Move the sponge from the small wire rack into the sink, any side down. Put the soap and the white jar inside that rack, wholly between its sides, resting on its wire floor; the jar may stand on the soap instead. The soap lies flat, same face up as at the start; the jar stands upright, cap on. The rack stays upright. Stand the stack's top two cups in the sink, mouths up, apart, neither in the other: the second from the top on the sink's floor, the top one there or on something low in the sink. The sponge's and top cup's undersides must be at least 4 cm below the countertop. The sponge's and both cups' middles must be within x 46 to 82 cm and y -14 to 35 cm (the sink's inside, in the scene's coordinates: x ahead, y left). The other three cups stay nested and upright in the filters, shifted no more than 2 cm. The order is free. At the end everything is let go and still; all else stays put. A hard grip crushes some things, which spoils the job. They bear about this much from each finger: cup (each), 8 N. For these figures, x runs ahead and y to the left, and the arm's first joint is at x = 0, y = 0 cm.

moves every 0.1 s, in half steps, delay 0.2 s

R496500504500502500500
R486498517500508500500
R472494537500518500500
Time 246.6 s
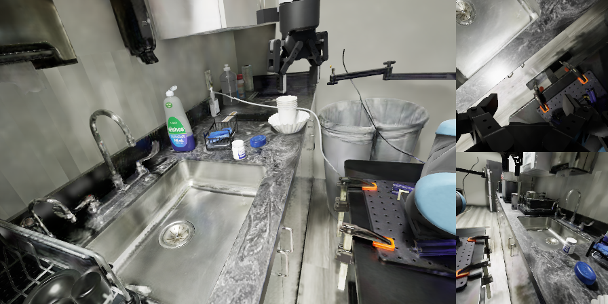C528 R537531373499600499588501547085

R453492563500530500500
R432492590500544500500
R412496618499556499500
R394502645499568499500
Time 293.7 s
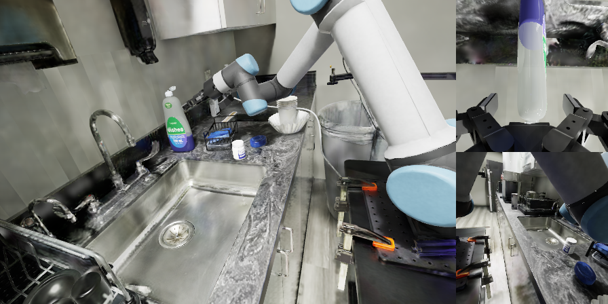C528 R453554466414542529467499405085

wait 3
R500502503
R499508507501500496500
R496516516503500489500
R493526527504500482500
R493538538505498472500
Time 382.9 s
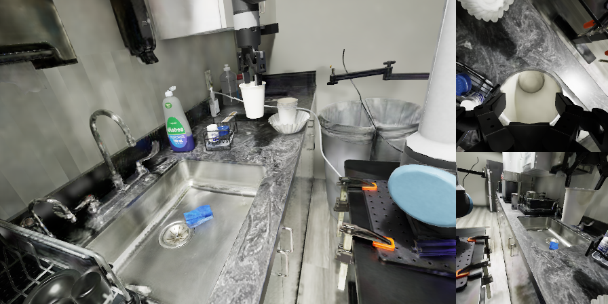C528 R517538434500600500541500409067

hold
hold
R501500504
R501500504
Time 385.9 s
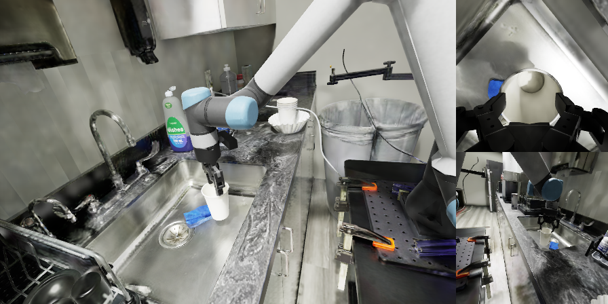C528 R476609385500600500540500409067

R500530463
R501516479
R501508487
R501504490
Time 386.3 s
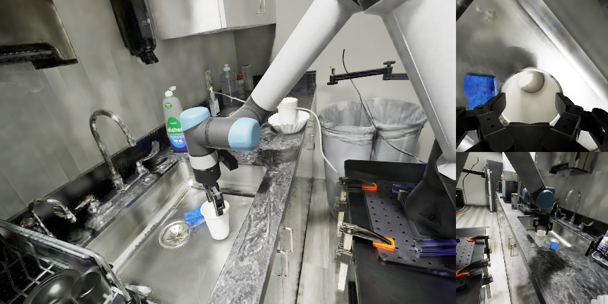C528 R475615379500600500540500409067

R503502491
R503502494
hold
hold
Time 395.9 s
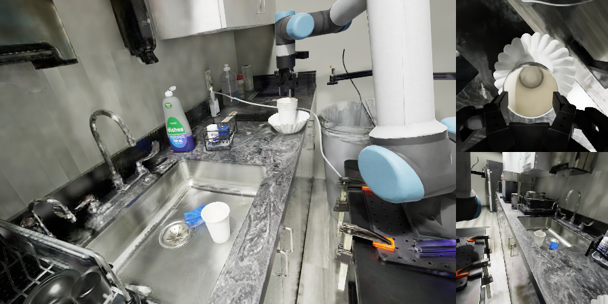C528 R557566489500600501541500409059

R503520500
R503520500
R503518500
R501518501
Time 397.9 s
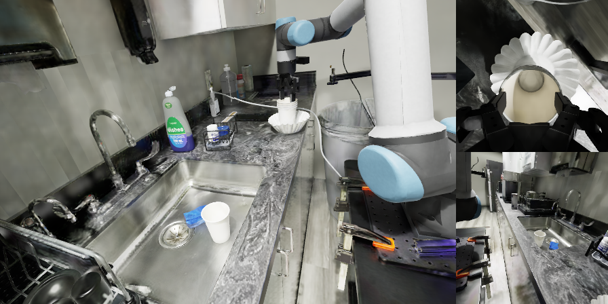C528 R557571489500600500541500409067

hold
hold
hold
hold
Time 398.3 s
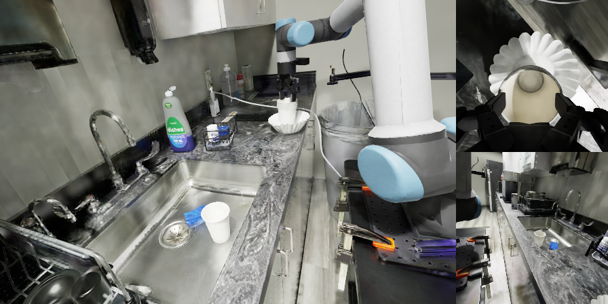C528 R557572489500600499541499409067

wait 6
R499464504
R499384507
R499304504
R500282497
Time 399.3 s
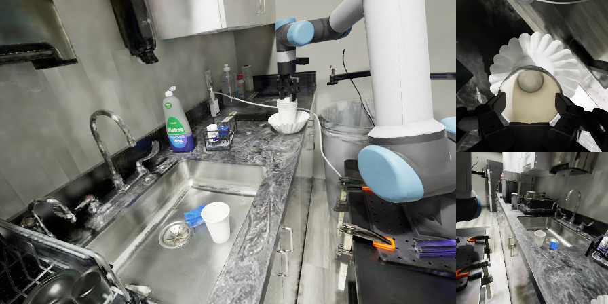C528 R557570489500600499541499409067

R500320494
R501376493
R501428493
R501462496
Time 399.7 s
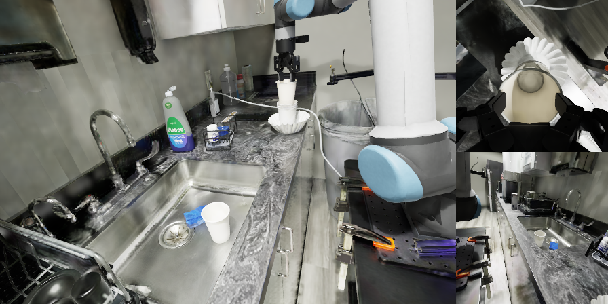C528 R557547490500600499541499409067

R500480497
R500488497
R500492500
hold
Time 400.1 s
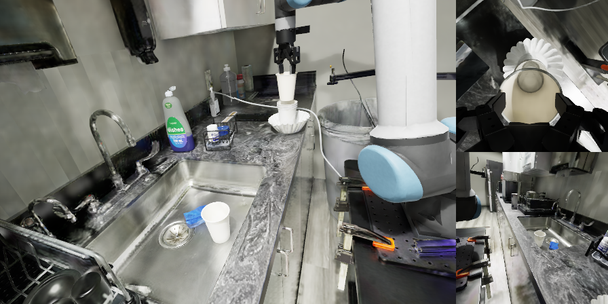C528 R557543489500600499541499409067

hold
hold
hold
hold
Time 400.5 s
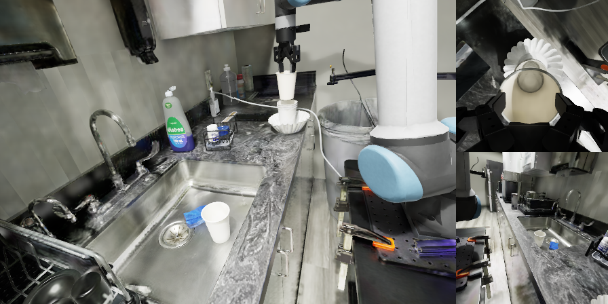C528 R557542489500600499541499409067

R481502487
R432498453
R363494400
R294490333
R320490349
R291488299
R347492342
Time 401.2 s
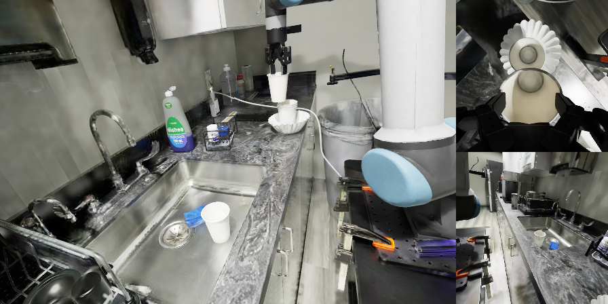C528 R540541477500600499541499409067

R325492293
R371494337
R356494292
R360494265
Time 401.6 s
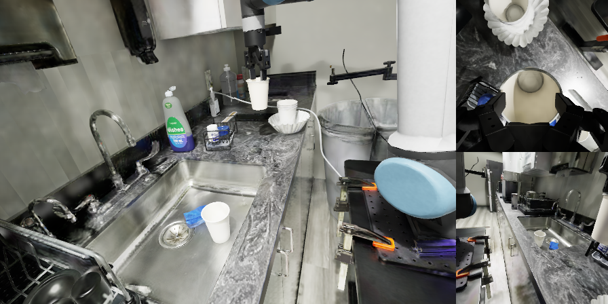C528 R520539455500600499541499409067

R390496306
R404496306
R430498345
R454498390
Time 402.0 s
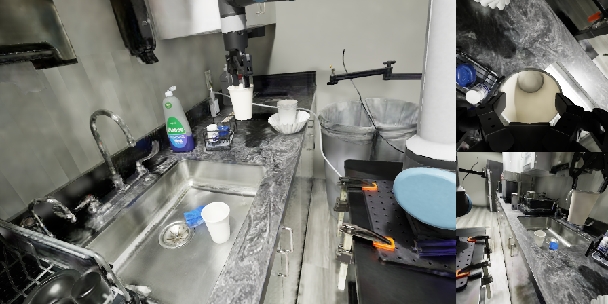C528 R504538431500600500541500409067

R471500430
R485502461
R493502479
R497502489
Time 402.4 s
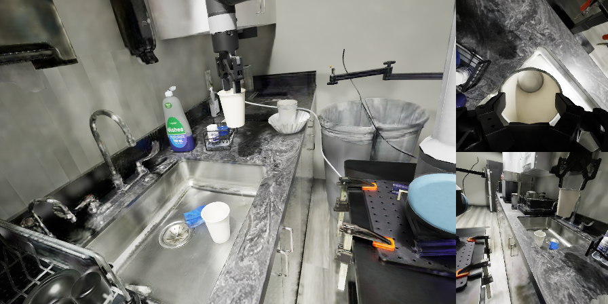C528 R499538419500600500541500409067

R497502494
hold
hold
hold
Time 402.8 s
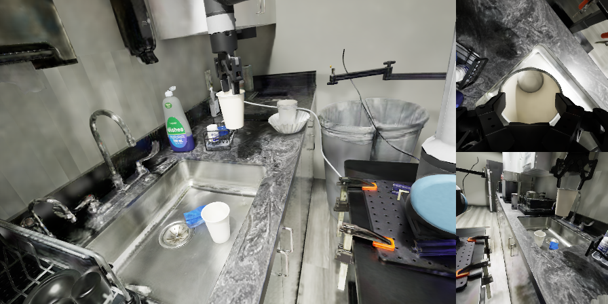C528 R498538417500600499541499409067

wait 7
R496514504
R483548506
R465600507
R449662503
R438720495
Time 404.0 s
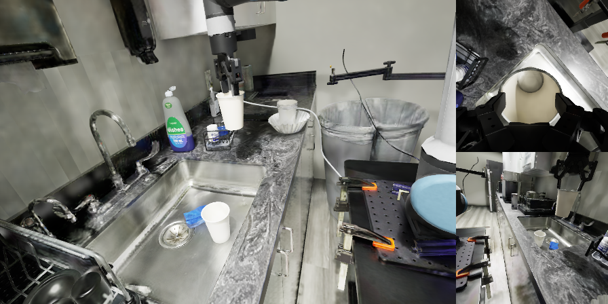C528 R497541418500600499541500409067

R438766481
R452718478
R461734462
R474740447
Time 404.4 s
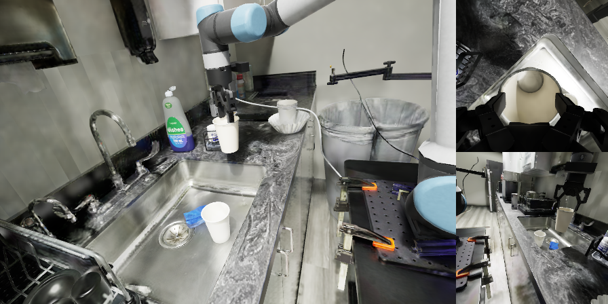C528 R490567418500600500540500409067

R485750432
R494696441
R504682436
R511652438
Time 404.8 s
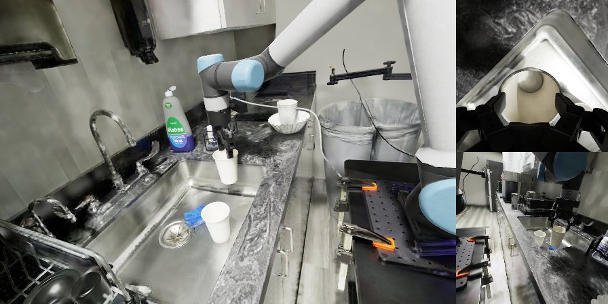C528 R487595413500600500540500409067

R511622446
R509586459
R507552470
R504528482
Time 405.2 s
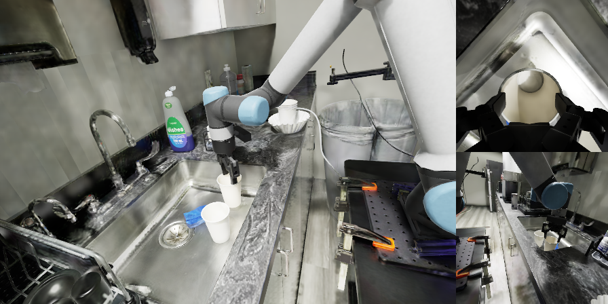C528 R488612407500600500540500409067

R501514487
R501508490
R501504493
R501502493
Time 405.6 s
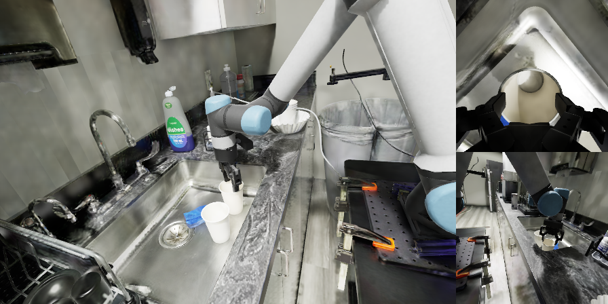C528 R488615405500600500540500409067

R501502496
hold
hold
hold
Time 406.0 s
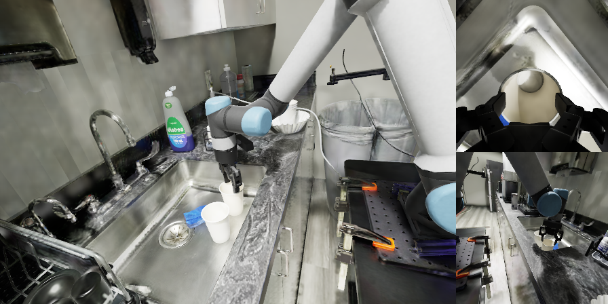C528 R488616404500600499541499409067

hold
R499498501501500501492
R499498501501500501492
R499498501500500500492
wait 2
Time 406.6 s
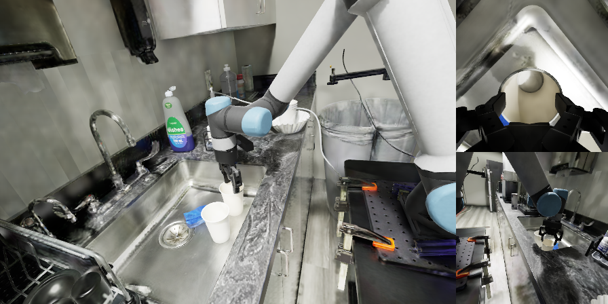C528 R488616404500600500541500409062

hold
hold
R500500500
hold
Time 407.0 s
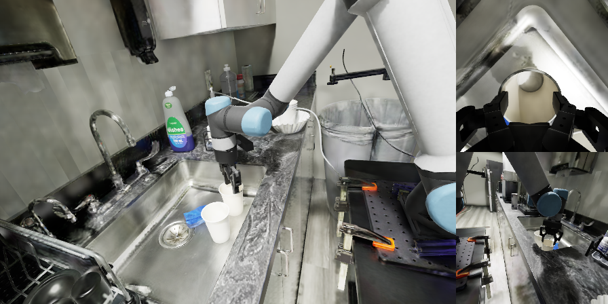C528 R488616404500600499541499409059

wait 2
R500488500
R500476500
R500464500
R500456500
R500452500
R500448500
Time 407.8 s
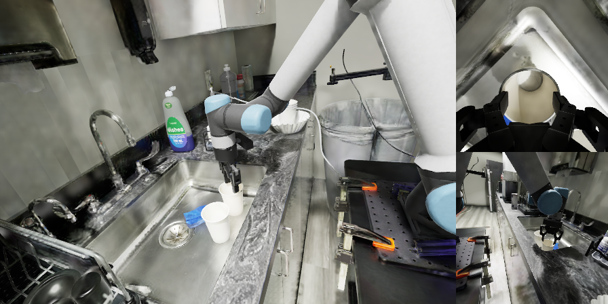C528 R488613404500600499541499409059

R500448500
R499446501
R499458501
R499458501500500500526
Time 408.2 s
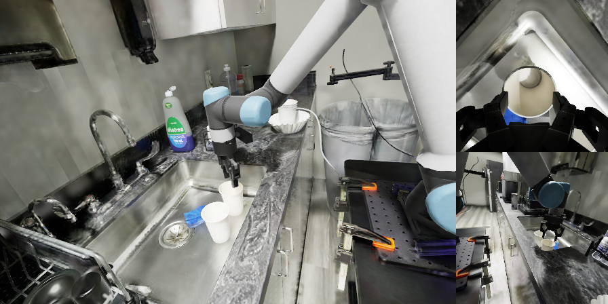C528 R488607404500600499541499409059

R499458501500500500526
R500454500500500500526
R500452500501500501526
R500448500501500501516
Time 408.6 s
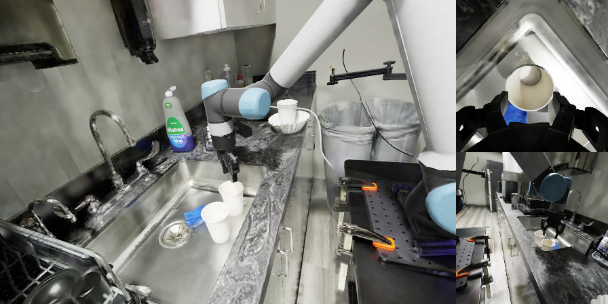C528 R488603404501600499541499409069

R500448500
R500446500
R500446500
R500458500
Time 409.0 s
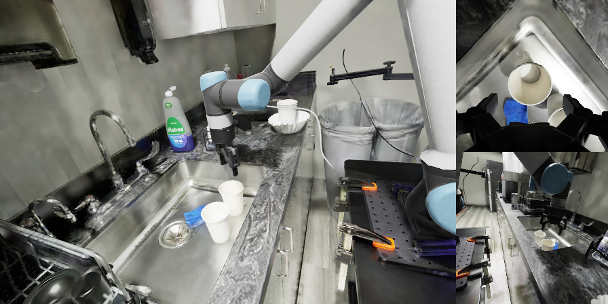C528 R488597404500600499541499409085

R499470501
R499482501
R499490501
R500494500
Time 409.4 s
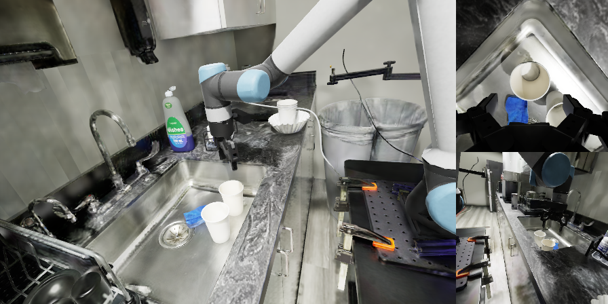C528 R488592404500600499541499409085

R500496500
hold
hold
hold
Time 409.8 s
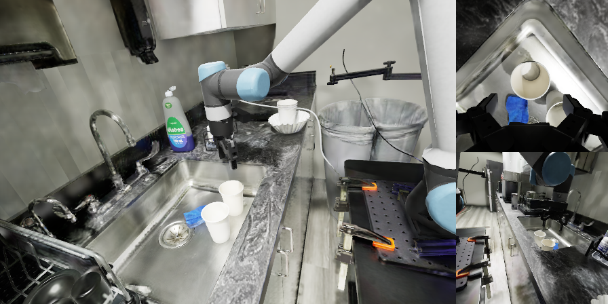C528 R488592404500600499541499409085

hold
hold
hold
hold
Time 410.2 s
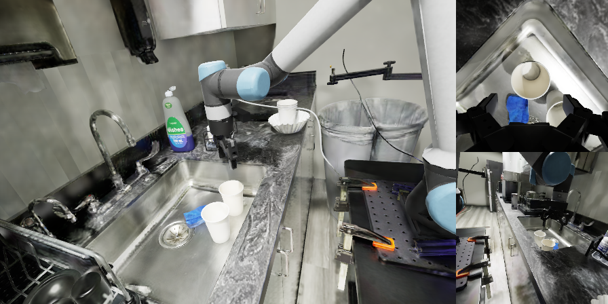C528 R488592404500600500541500409085

hold
hold
hold
hold
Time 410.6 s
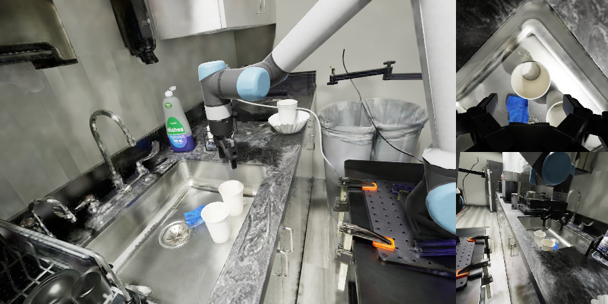C528 R488592404500600500541500409085

hold
hold
hold
hold
